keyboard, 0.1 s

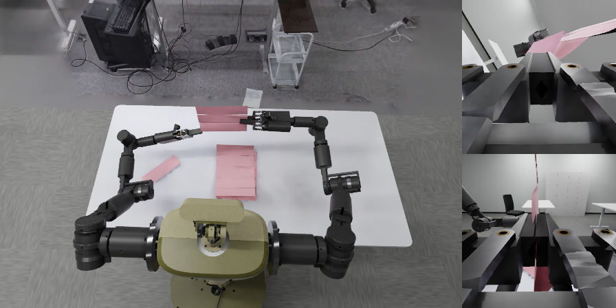R 71 978 675, -100 -1 2, 2 -2 100, 1. L -129 1076 678, 96 -28 5, -24 -89 -39, 0. Camera 1379, 2 89 46, 100 -2 0

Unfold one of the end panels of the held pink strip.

R> x1 L> k4 e1
